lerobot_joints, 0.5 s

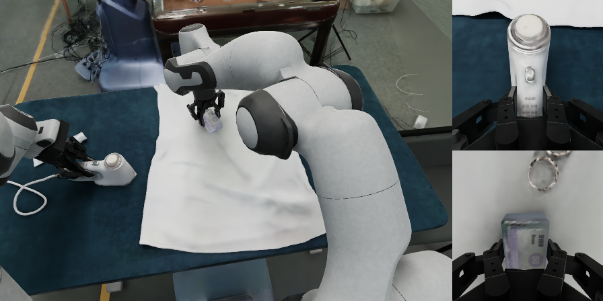R joints 11 54 7 -74 -8 115 -48, 665 -66 29, -20 -8 -98, 38 -93 0, 52. L joints 9 24 9 -123 -40 126 97, 509 325 71, -4 -50 -86, -100 7 1, 32. Camera 5 -5 833, 54 -10 -84, -18 -98 0
{"right_j1.pos": 10.7, "right_j2.pos": 53.8, "right_j3.pos": 7.3, "right_j4.pos": -73.7, "right_j5.pos": -7.9, "right_j6.pos": 114.8, "right_j7.pos": -47.6, "right_grip.pos": 61, "left_j1.pos": 9.4, "left_j2.pos": 24.2, "left_j3.pos": 9.0, "left_j4.pos": -122.5, "left_j5.pos": -40.2, "left_j6.pos": 126.0, "left_j7.pos": 96.9, "left_grip.pos": 38}

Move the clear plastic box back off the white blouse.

{"right_j1.pos": 10.6, "right_j2.pos": 54.1, "right_j3.pos": 7.3, "right_j4.pos": -73.6, "right_j5.pos": -8.0, "right_j6.pos": 114.9, "right_j7.pos": -47.6, "right_grip.pos": 85, "left_j1.pos": 9.4, "left_j2.pos": 24.7, "left_j3.pos": 8.9, "left_j4.pos": -122.4, "left_j5.pos": -40.4, "left_j6.pos": 126.6, "left_j7.pos": 97.2, "left_grip.pos": 0}
